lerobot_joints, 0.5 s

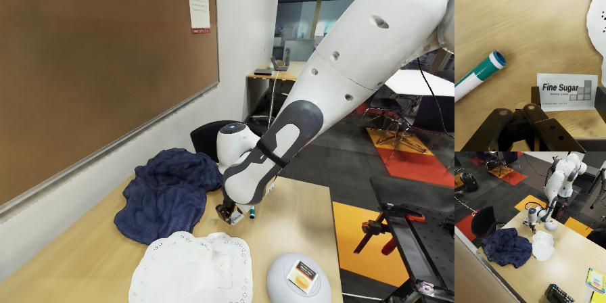R joints 7 58 -11 -97 18 152 11, 630 -49 52, -3 -1 -100, 46 89 -2, 55. Camera 513 365 604, 27 -79 -55, -95 -32 -1
{"j1.pos": 6.9, "j2.pos": 58.0, "j3.pos": -10.9, "j4.pos": -96.8, "j5.pos": 18.4, "j6.pos": 151.8, "j7.pos": 10.6, "grip.pos": 63}

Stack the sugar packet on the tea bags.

{"j1.pos": 11.4, "j2.pos": 44.1, "j3.pos": -9.7, "j4.pos": -119.0, "j5.pos": 19.9, "j6.pos": 160.7, "j7.pos": 11.4, "grip.pos": 17}
